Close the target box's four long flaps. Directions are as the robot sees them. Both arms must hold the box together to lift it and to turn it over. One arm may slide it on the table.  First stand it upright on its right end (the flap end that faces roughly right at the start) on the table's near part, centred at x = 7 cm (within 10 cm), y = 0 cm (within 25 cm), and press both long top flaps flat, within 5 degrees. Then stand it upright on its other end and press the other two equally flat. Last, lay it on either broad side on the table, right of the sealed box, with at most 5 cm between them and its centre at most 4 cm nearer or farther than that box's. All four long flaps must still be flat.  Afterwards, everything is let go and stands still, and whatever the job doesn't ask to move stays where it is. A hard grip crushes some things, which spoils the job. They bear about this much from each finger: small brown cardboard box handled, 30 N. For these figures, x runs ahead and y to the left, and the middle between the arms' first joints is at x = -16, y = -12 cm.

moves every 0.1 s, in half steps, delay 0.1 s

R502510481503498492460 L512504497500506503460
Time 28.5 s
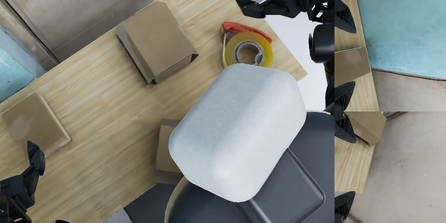C581 R546737368436559549562501579093e607726266 L411735270470557576593501536093e490726180

R504522462506494487460 L525510491498512506460
R509542421515486474460 L554516489499530514460
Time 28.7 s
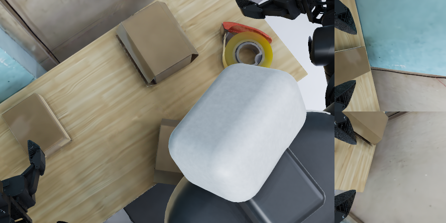C581 R547738367438560550561497579079e608725263 L413735270471556577594503533081e492726178

R516554396524482463473e591402358 L577512492500546523471
R519564372527480463488e610352347 L591524488497552526487e544428392
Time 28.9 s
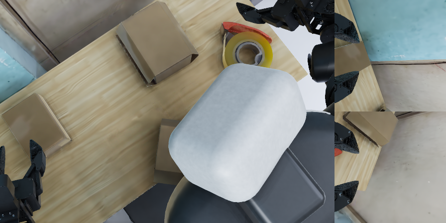C581 R548741360442562553556483581052e614719252 L419735270478554582598510520053e497722173

R518562367531474464495 L596522492499556530495e514418389
R523566358535472469500 L599524491500560533500
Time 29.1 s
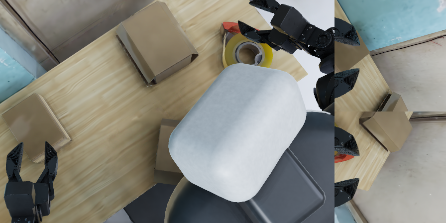C581 R549746347447560559544460581045e626700235 L431736271492550586597524495045e501714161

R520568355535470474500e583318456 L596524494501560531500
R524568353535470482500e582350509 L598524498501560531500e461452449
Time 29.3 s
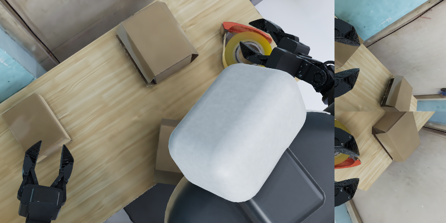C581 R550749338446556563535447578045e632687229 L439737271501549587592533480045e500709155

R515562352534464486500 L598524501501560534500e447460461
R515558359536462493500 L600526502501562534500
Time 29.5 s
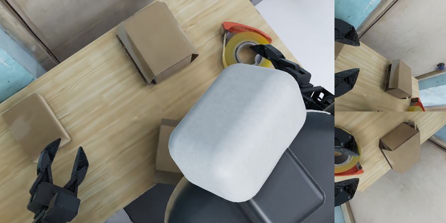C581 R551754324441549564523434572045e639674230 L449738271514549586581545461045e497705150

R511550363537460498500e538484548 L598526501502562532500
R510548365538456504500e535510556 L598530501504560534500
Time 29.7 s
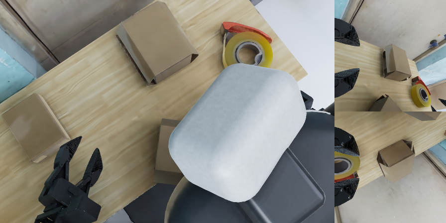C581 R553759308431538562511421560045e644669235 L461741271530551581559557442045e489703148

R501542363535452510500 L597530503505560532500
R500540368534452514500 L596530504504558531500
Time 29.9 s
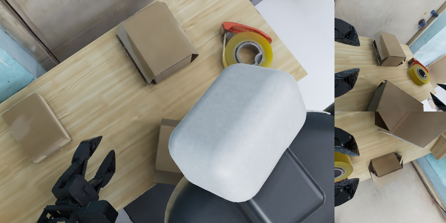C581 R553762293420527553504413550045e646672240 L472744271540554574538564433045e483702149

R496534367535448517500 L590532505502558532500
R495530384530452516500 L582528503503550528500
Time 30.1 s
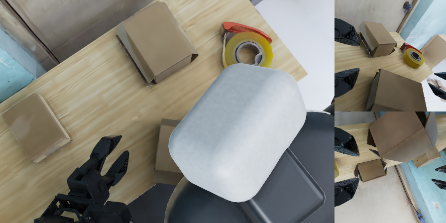C581 R552764283412517544503409541045e647676243 L478747272545558568521567429045e478703150

R496524402525458517500 L567524502504542524500
R495514432516470512500 L546518500503528515500
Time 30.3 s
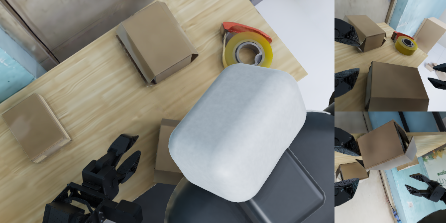C581 R552766271405508530502405532045e646682246 L486749272550562561502569428045e472704152

R498508458511482506500 L526512500500518510500
R499502482508492503500 L511508499499508504500
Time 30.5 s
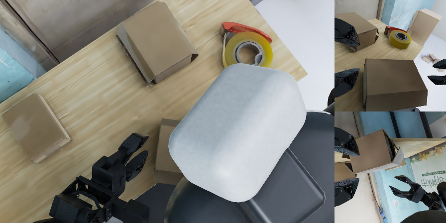C581 R552767265402503521503404527045e646685248 L490751272552564557493569428045e470705154

R501502493 L504502501
hold
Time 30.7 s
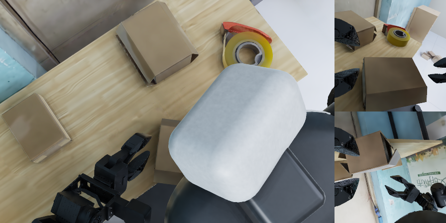C581 R552768263402502519503403525045e646686249 L491751272553564555490569428045e469705155

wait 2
R489506504 L497522500
R479512507 L496540499501498498500
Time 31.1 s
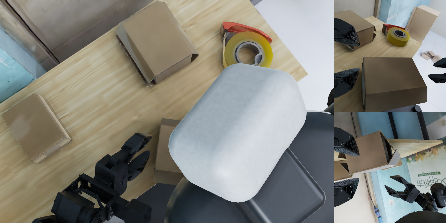C581 R551768263402502519503403525045e645687249 L491753272553564555490570429045e469706155

R463520509 L498572499502498497500
R451526510499498502500 L500592500505498497500
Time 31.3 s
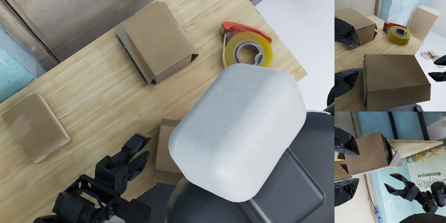C581 R548770264402502519503403525045e644690249 L490759272553563557491571430045e470707156

R443524511 L515592497
R440522511 L529578495
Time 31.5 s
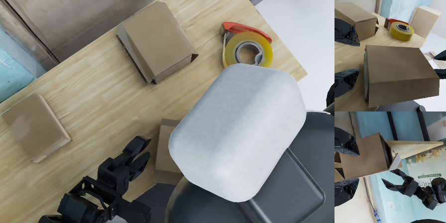C581 R543773265402501518503403525045e641694249 L491769272552562558491572431045e472709158

R452514506 L532544498500500500500
R466506504 L525518497
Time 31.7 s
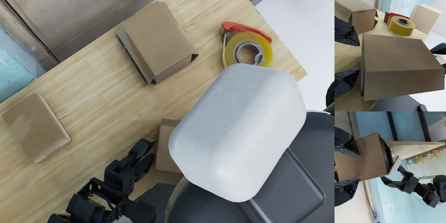C581 R538775266402501518503403525045e639696249 L493775272552563558491571430045e474711158

R482502501 L520502498
R486498499 L523498493
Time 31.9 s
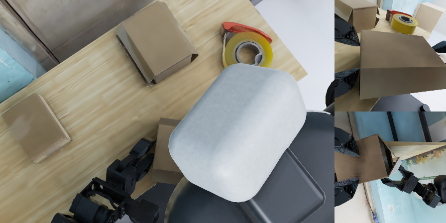C581 R537775266402501518503403525045e639697248 L493776272550563559491571430045e475711159

R488498499 L525498494
R488498499 L525498494
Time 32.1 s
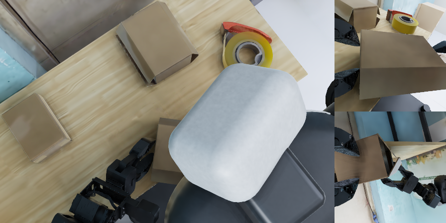C581 R537775266402501518503403525045e639697248 L493776272550563559491571430045e476711158

R488498499 L526496493
R488498499 L526496493
R490498500 L526496493
R490498500 L526498493501504496500
R484486508500496500500 L518486496501502496500
R476472517502494501500 L511474499501500496500
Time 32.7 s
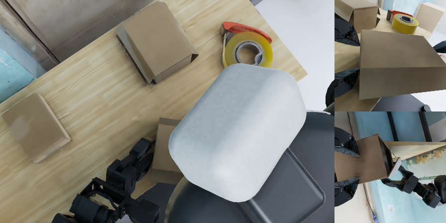C581 R536775266402502517503403526045e639697249 L492776272550564559491571430045e476711158

R466446534503490502500 L499446507502494497500
R455430544500486503500 L487430513502490497500
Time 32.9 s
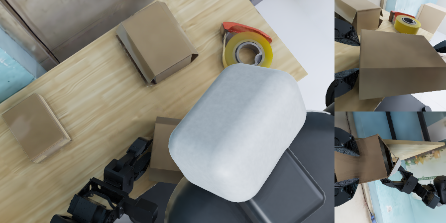C581 R534772268401502515501403525045e640696251 L490773273548564560493571430045e476711158

R459438539500488503500 L494436513504492495500
R469456526500492503500 L507454508502496494500
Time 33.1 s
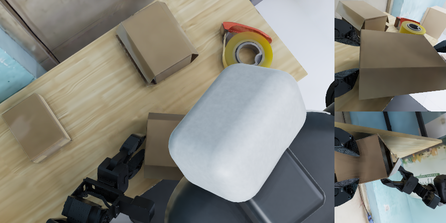C581 R530765273400502509500403526045e643695254 L485766275544564563497571430045e477710156

R483476512 L519474502502502494500
R489486507 L526484500502504494500
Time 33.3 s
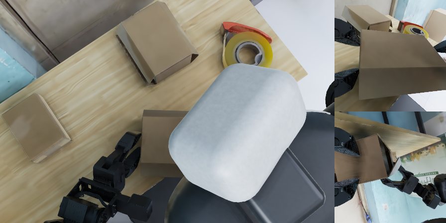C581 R529764274400503508500403526045e644695256 L484765275543564564499571429045e477709156

R490492503 L528488497502506494500
R490492503 L528488497504506495500
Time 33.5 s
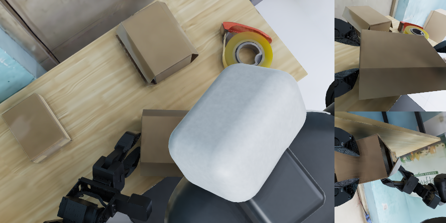C581 R529764274400502507500403526045e644695256 L484764276543564564499571429045e477709156

R493492502 L530488498504506495500
R493492502 L530488498504506495500
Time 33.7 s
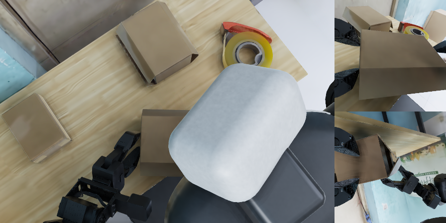C581 R529764274400502507500403526045e644695256 L484764276543564564499571430045e477709156

R492492501 L530490498502506494500
R492492501 L530490498502506494500
R492486507496498502500 L528482497496504492500
R492480514490494500500 L529478495491504488500
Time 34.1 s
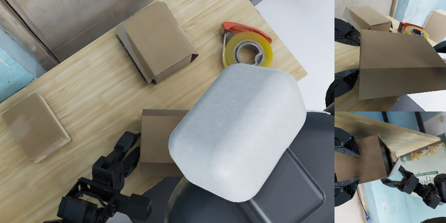C581 R528763274400503507499404528045e644694257 L484764275543565563500569428045e476709156

R488466529478490495500 L527462495480500480500
R483458538468488492500 L523454493470494471500
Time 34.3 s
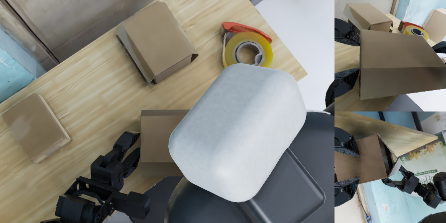C581 R528762276400504504497406533045e645694259 L484763275544567560504565424045e476709156

R479456540463486486500 L522450495467490464500
R476458534461484482500 L521454493467488458500
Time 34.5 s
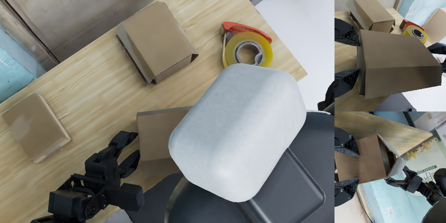C581 R527759280400510500491411545045e647692265 L483760273548569553514554417045e474710157

R472464526460482479500 L519462495468484457500
R470468522459482478500 L517468495468482457500
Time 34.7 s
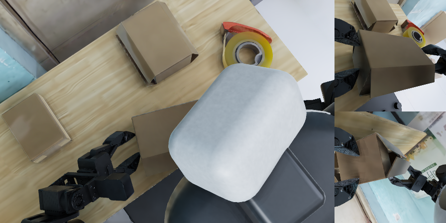C581 R524756285402520491479423561045e649691274 L482757272556569546530535411045e472711160

R466474517461482475500 L514476496468480457500
R463476514463480473500 L511482496468480457500
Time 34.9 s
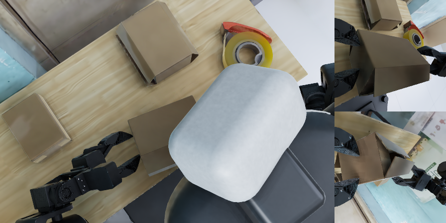C581 R523755288405527485470433568045e649690280 L482756271561567543539522411045e472713161

R460478509462480470500 L509490495468480457500
R458482508465480470500 L508496493468478457500e482504514
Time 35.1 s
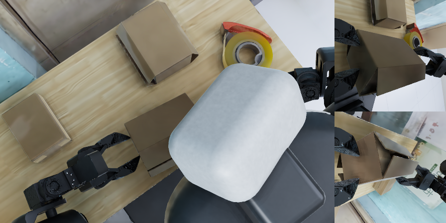C581 R519756291412538473456452576045e648690290 L481755269568562539551500414045e471714164

R453486504465480470500 L506502492468478457500e477498510
R449488503466480468500 L503510490467478458500
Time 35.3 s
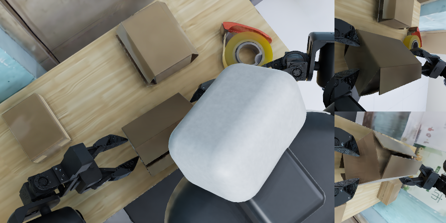C581 R517757293417544465448464578045e645692295 L480756269571558539556486418045e470715165

R446492501466480466500 L503516490466478456500
R444496499466480466500 L502520491466478456500
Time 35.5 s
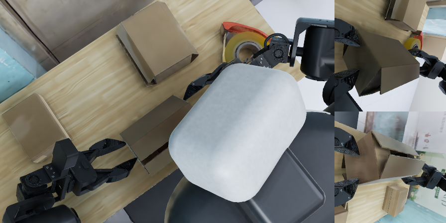C581 R514759294427551454439483578045e640697302 L479758267576553538560467427045e468715167

R450504496468480470500 L503524492469482458500e475500516
R454510494472482471500 L505524494474484462500e472496513
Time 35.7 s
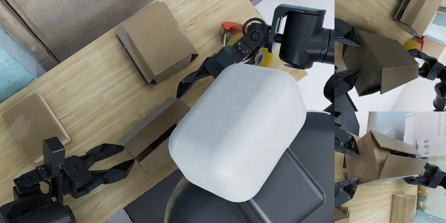C581 R511761295439556444433502575045e631704307 L478761266580546539560450437045e467716169

R464518487477486477500 L507530491478488470500
R473526486481488482500 L512534494484490475500
